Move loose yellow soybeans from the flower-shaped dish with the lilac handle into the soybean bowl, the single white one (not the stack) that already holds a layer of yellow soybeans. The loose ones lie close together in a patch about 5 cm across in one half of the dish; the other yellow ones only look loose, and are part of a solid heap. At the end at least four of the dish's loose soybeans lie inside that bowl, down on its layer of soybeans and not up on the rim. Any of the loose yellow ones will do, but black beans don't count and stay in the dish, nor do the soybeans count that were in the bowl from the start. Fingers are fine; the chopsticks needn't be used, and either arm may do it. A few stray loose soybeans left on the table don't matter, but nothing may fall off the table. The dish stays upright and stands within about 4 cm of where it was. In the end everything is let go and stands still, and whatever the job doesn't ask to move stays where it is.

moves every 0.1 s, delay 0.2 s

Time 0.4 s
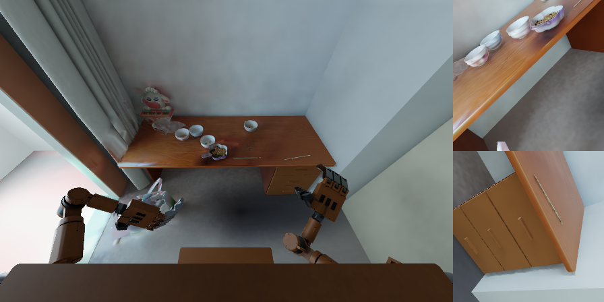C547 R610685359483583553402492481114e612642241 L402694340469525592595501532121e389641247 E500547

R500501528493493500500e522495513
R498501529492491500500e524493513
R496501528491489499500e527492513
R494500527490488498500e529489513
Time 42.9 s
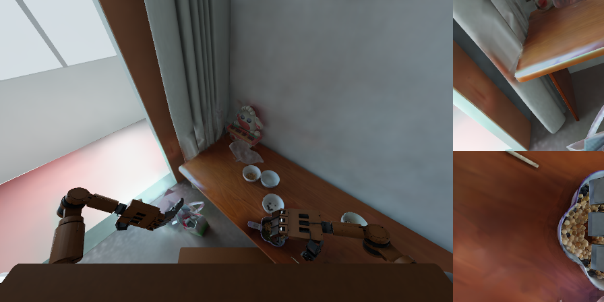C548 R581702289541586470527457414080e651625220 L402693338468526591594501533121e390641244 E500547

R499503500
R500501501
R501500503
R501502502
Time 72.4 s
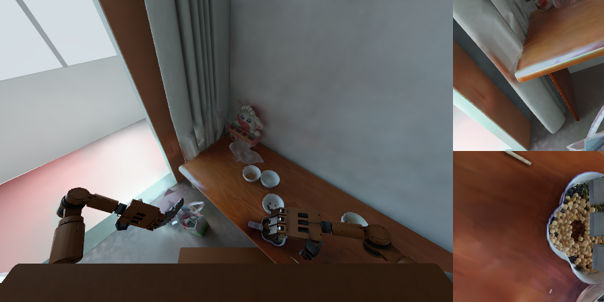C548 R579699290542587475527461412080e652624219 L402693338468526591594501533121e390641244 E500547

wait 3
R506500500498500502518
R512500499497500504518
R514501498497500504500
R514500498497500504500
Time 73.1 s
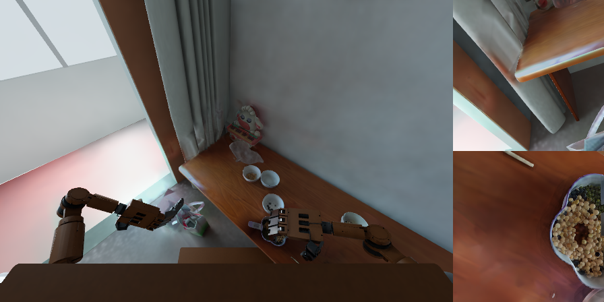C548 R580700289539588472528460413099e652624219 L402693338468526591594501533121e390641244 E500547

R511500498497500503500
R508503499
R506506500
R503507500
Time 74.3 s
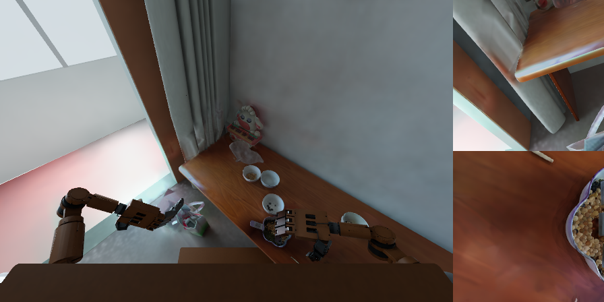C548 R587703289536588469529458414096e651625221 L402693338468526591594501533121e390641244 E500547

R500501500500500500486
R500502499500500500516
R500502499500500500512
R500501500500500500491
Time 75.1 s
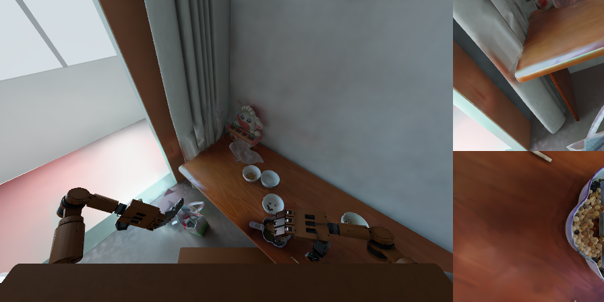C548 R586704289535589470530459414099e650625221 L402693338468526591594501533121e390641244 E500547

R499501500500500500486
R500502499500500500515
R500502499500500500513
R500502499500500500492
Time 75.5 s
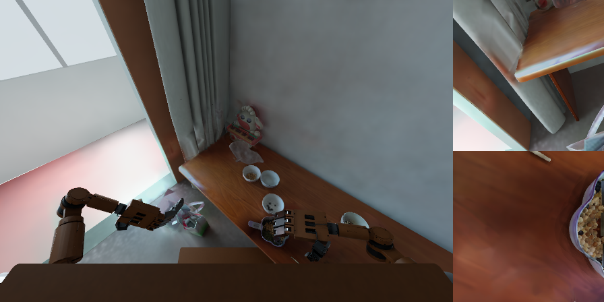C548 R586705289534589470530459414095e650626221 L402693338468526591594501533121e390641244 E500547

R500502500500500500487
R500501500500500499510
R500499500500500499506
R500494500
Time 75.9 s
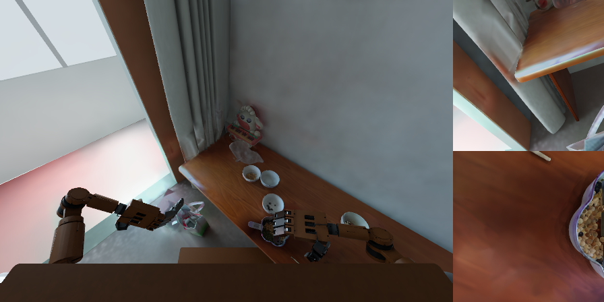C548 R585705289535589470530460414096e650626220 L402693338468526591594501533121e390641244 E500547

R500490499
R501488499
R501487500
R498491501500500500492
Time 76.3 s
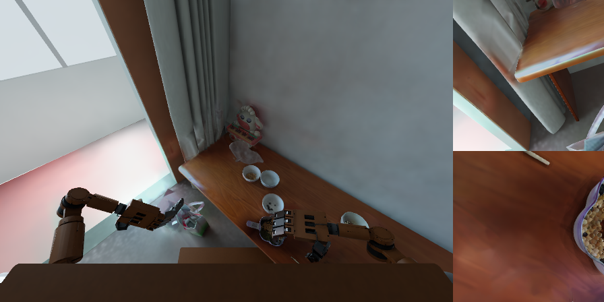C548 R585702288535589470530459414097e651625220 L402693338468526591594501533121e390641244 E500547

R495495501501500499492
R494497501
R494498501501500498500
R496498501
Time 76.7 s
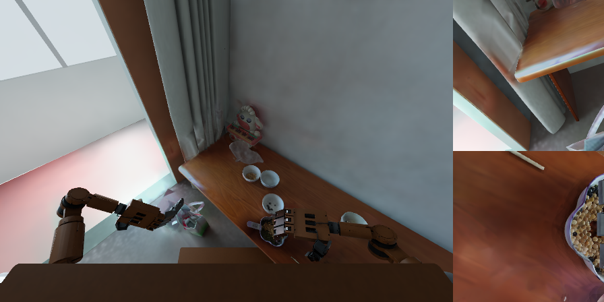C548 R584699289536589470530459414089e652624219 L402693338468526591594501533121e390641244 E500547

R496498501
R496499501
R497498501501500499500
R497498501
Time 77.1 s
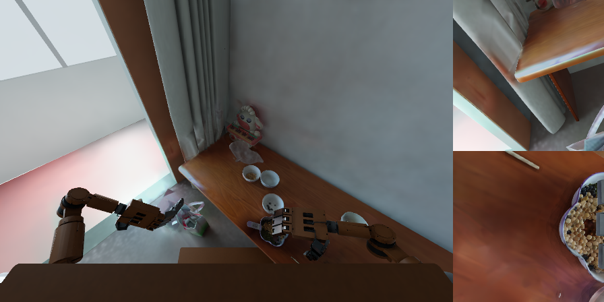C548 R582698289537588471529459413088e652624219 L402693338468526591594501533121e390641244 E500547

R497499501
R497499501500500499500
R498500501500500499492
R498501501501500499492
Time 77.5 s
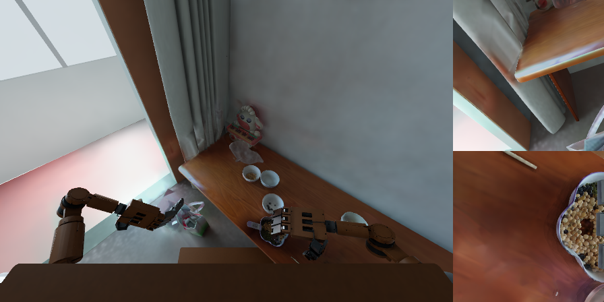C548 R581698289539588471528459413089e652624219 L402693338468526591594501533121e390641244 E500547

R498502500
R498502500501500499500
R497502501
R497501501501500499500
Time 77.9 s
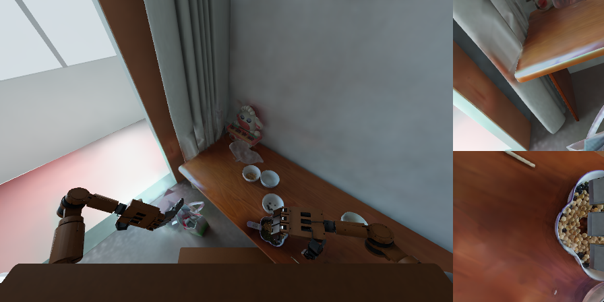C548 R581698290540588472527460413080e652624219 L402693338468526591594501533121e390641244 E500547

R497501501
R498502501501500499500
R498501500
hold
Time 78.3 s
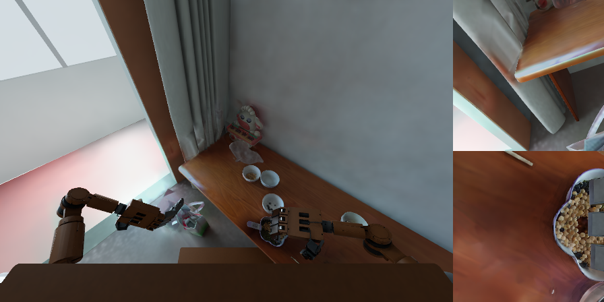C548 R579699290541587474527461412080e652624219 L402693338468526591594501533121e390641244 E500547

hold
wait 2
R498503498500502500500
R497505495500504500500
R496505494500505500500
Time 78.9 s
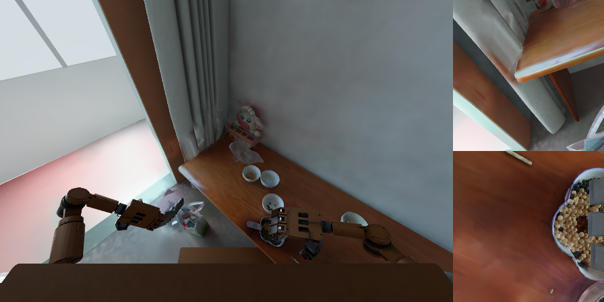C548 R579699290541587474526461412080e651624219 L402693338468526591594501533121e390641244 E500547

R497504495500504500500
R498502497
R499503499
R500505500
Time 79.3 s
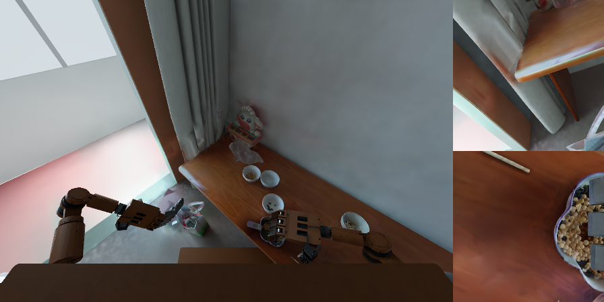C548 R577701287540587471522461411080e650624215 L402693338468526591594501533121e390641244 E500547

R500505500
R500503500
R500502500
R500503500
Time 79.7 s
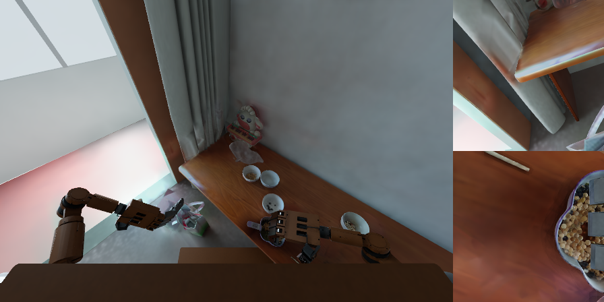C548 R577703287539587471521461410080e650625215 L402693338468526591594501533121e390641244 E500547

R500504500
R500503500
R500503501
R501503501
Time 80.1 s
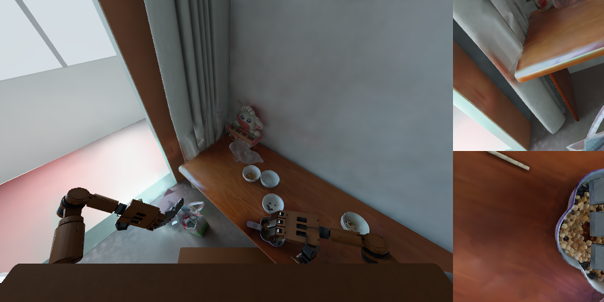C548 R577704288539587471521461410080e649625215 L402693338468526591594501533121e390641244 E500547

R501503501
R500502501
R500503501
R501503501
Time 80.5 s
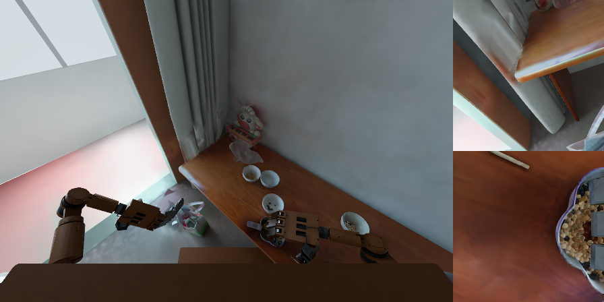C548 R577705288539587471521461411080e648625215 L402693338468526591594501533121e390641244 E500547

R501503500
R501503500
R501503501
R500504500
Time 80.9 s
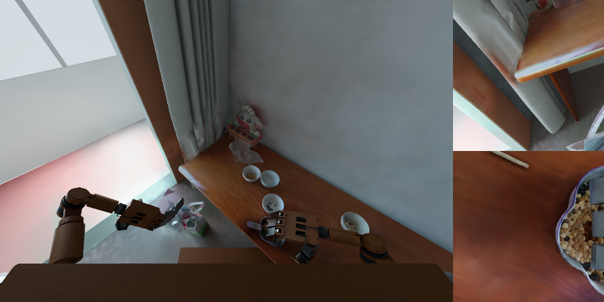C548 R577705288538588471521461411080e648626215 L402693338468526591594501533121e390641244 E500547

R501504500
R501503501
hold
hold
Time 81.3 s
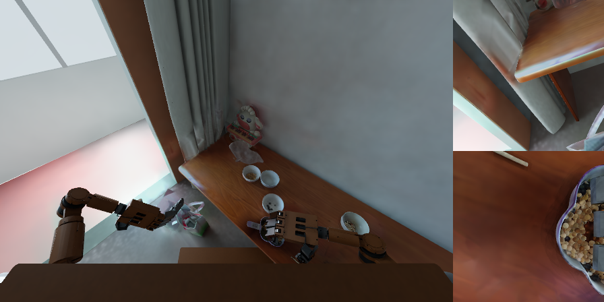C548 R577706288538588471521461411080e647626215 L402693338468526591594501533121e390641244 E500547

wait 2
R501495501
R501490500
R501488500
R501488500
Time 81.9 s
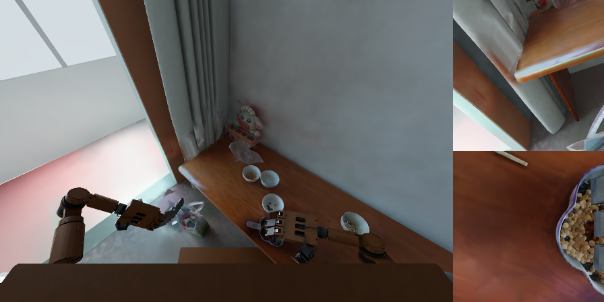C548 R577705288539588472522461410080e648626215 L402693338468526591594501533121e390641244 E500547

R501494501
R502498502
R502499502
R502500501
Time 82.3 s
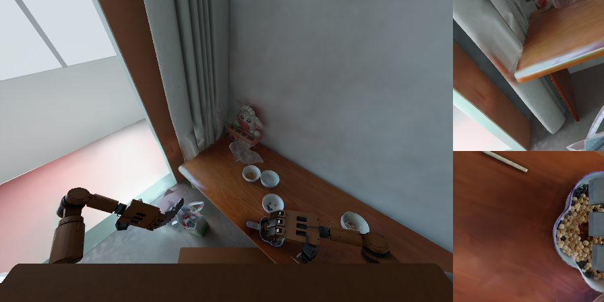C548 R577702288539587472522461411080e650625215 L402693338468526591594501533121e390641244 E500547

R501502501
hold
hold
hold
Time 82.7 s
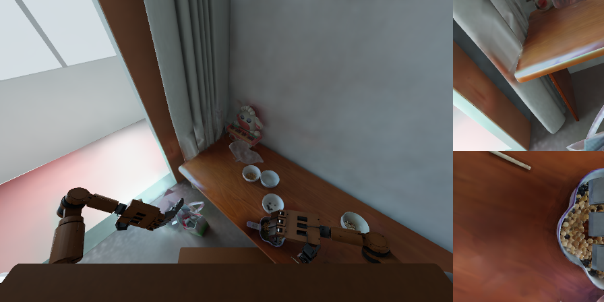C548 R578703288540587471521461411080e650625215 L402693338468526591594501533121e390641244 E500547

hold
R499499500
R498499501
R498499502
R498501502
R499502500
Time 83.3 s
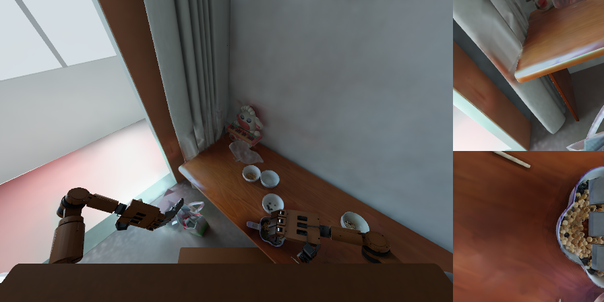C548 R578702289540587472521461410080e650625216 L402693338468526591594501533121e390641244 E500547

R499502500
R500502501
R500502501
R500502500
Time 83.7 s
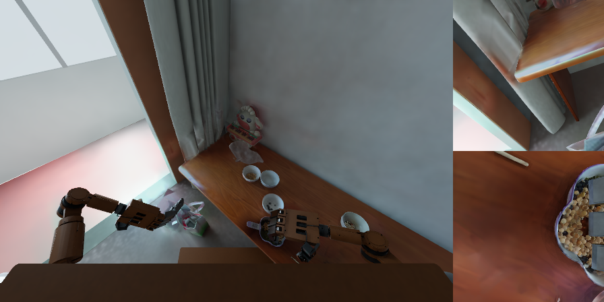C548 R577703289539587471521461410080e649625216 L402693338468526591594501533121e390641244 E500547

R500502500
hold
hold
hold
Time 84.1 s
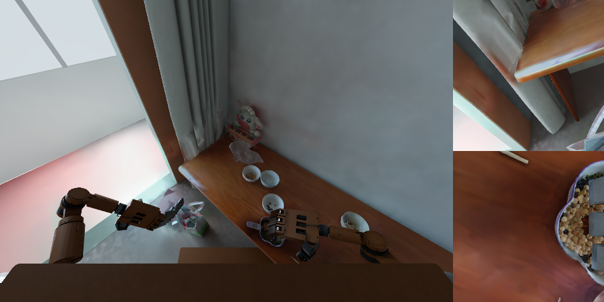C548 R577704290539587471521461410080e649625216 L402693338468526591594501533121e390641244 E500547

hold
R500497499
R500493499
R501494499
R503498497
R503499497
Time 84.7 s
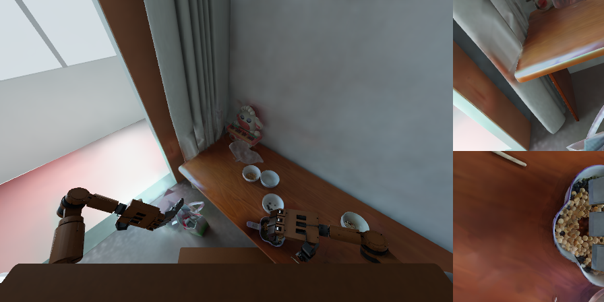C548 R577702289539588472522461410080e649625216 L402693338468526591594501533121e390641244 E500547

R501502499
R500504500
R500504500
R500502500
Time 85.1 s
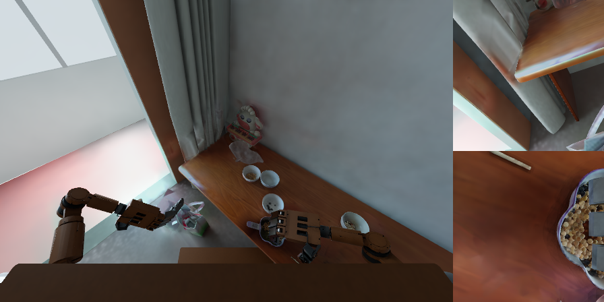C548 R578703288540587471521461411080e650624215 L402693338468526591594501533121e390641244 E500547

R500502500
R500503500
R499503500
R499502500
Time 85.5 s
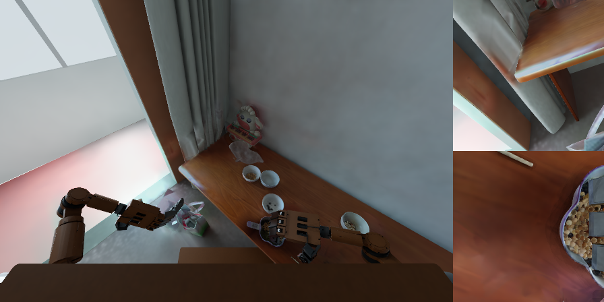C548 R578704288540587471521461410080e649625215 L402693338468526591594501533121e390641244 E500547

R500502500
R500503500
R500503500
R500503500
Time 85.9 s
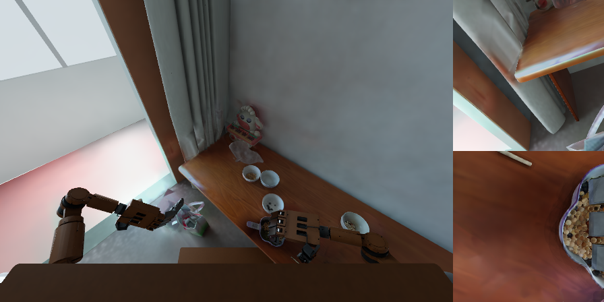C548 R578705288539587471521461410080e649625215 L402693338468526591594501533121e390641244 E500547

R500502500
R500502500
R500503500
R500503500
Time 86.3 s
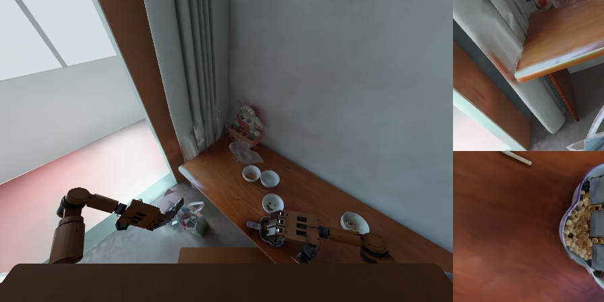C548 R578705288539587471521461410080e648626215 L402693338468526591594501533121e390641244 E500547

R500503500
R501502500
R501501500
hold
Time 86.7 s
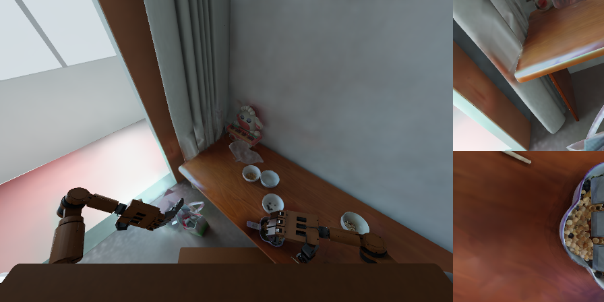C548 R578706289539588471521461410080e648626216 L402693338468526591594501533121e390641244 E500547

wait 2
R497502502
R494503503
R494503503500500499496
R493503503
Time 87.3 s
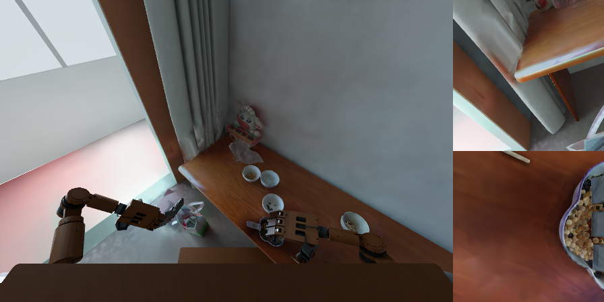C548 R577707289539588471521461410080e647627216 L402693338468526591594501533121e390641244 E500547

R494504502501500500496
R494504502
R493504502
R494504503
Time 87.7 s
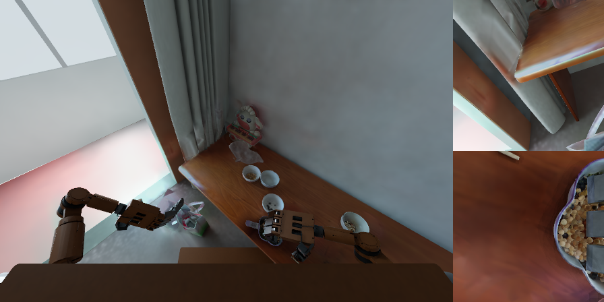C548 R574708290539588472521462410069e645628217 L402693338468526591594501533121e390641244 E500547

R494504503500500500491
R494504502500500500491
R494504502500500499496
R494505502
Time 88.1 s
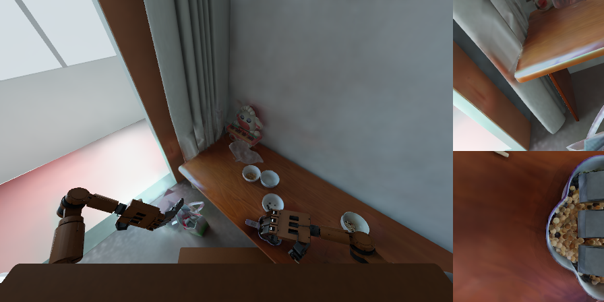C548 R571709291539588472521462410060e643629218 L402693338468526591594501533121e390641244 E500547

R497503501
hold
hold
hold
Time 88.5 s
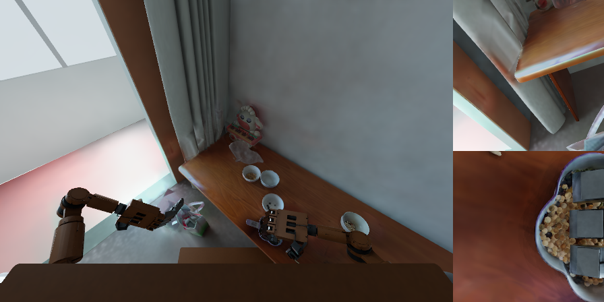C548 R570710292539588472521461410054e643630219 L402693338468526591594501533121e390641244 E500547

hold
R500498500499500498500
R499496500498501496500
R500492501
R501489501
R501488500
R500488500
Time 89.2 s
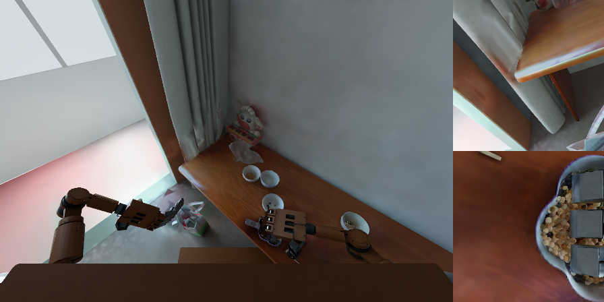C548 R569707292542586470519459411055e644629220 L402693338468526591594501533121e390641244 E500547

R499486501
R498482502
R495480502
R492480504
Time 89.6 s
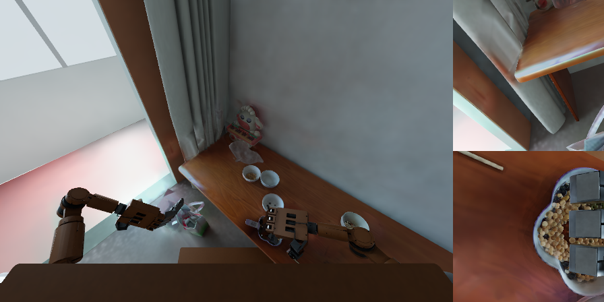C548 R568701291542585469519458411055e647628220 L402693338468526591594501533121e390641244 E500547

R490481505
R490484505
R494491503
R499498502
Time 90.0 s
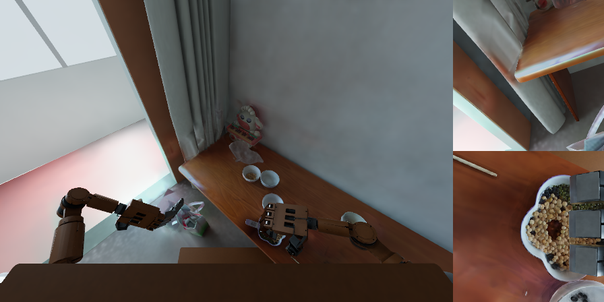C548 R565694293542585469519459411055e648627222 L402693338468526591594501533121e390641244 E500547

hold
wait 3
R497498505
R493496509500502501500
R493495512501503501500
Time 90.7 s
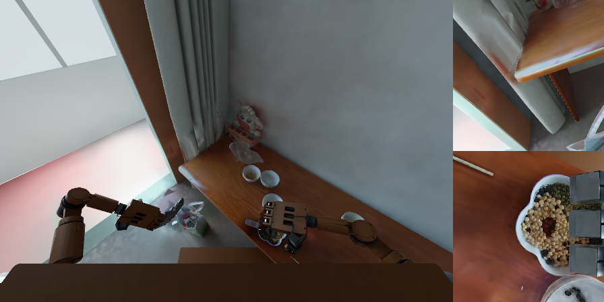C548 R564692294542585470519459411055e648628224 L402693338468526591594501533121e390641244 E500547

R492495511501503500500
R492495512500503500500
R492495512500503500500
R492495512
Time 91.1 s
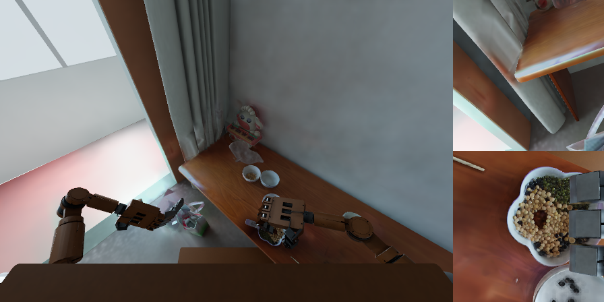C548 R561691298540586468515460410055e646629226 L402693338468526591594501533121e390641244 E500547

R494497510501502500500
R494497510501503501500
R494497511500503501500
R493497512500503500500
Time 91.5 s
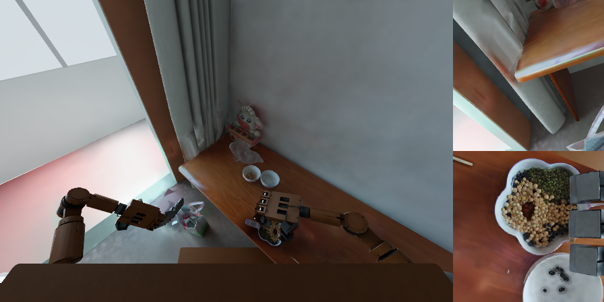C548 R558689303539586467512460409055e644631229 L402693338468526591594501533121e390641244 E500547

R494497513500503500500
R494497513500503500500
R493497513
R493497513501502500500
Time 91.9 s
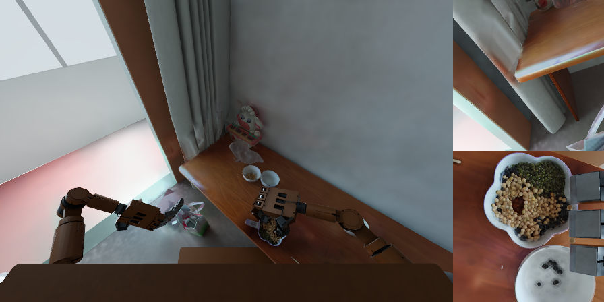C548 R556688307537586465508460409055e642632232 L402693338468526591594501533121e390641244 E500547

R496497509
R496498508500502501500
R495498511500503501500
R494498513500504500500
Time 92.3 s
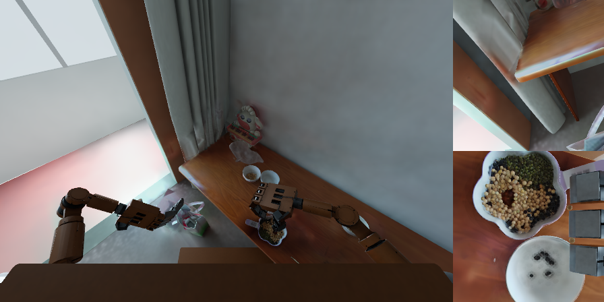C548 R553687312535586464505460409055e639634236 L402693338468526591594501533121e390641244 E500547

R494498513500503500500
R494498513500503500500
R494497513500503501500
R494497514501503500500
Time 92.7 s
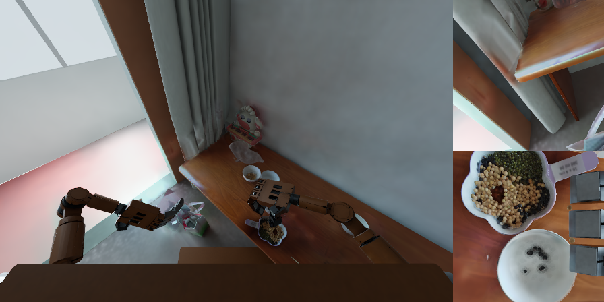C548 R551686317533586462502459409055e637635238 L402693338468526591594501533121e390641244 E500547

R496498508
R497499508500502500500
R496499512500503501500
R495499514
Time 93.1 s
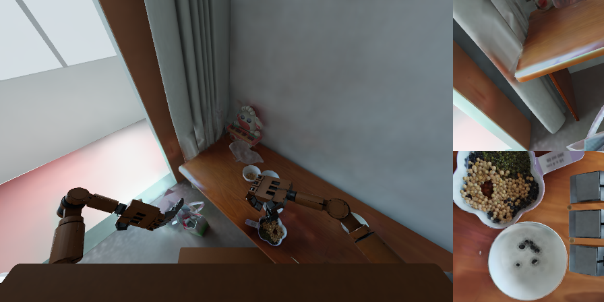C548 R548686321532586461498460409055e633636241 L402693338468526591594501533121e390641244 E500547

R494498513500503500500
R494498513500504500500
R494498514500503501500
R494498514500503501500
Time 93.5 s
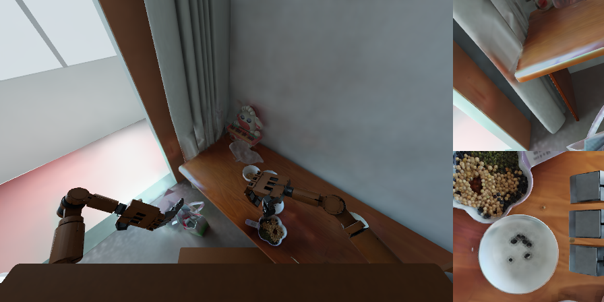C548 R546685327529587460494460409055e630637244 L402693338468526591594501533121e390641244 E500547

R495498514500503500500
R495499514501503500500
R495499514501503500500
R495499513500503501500
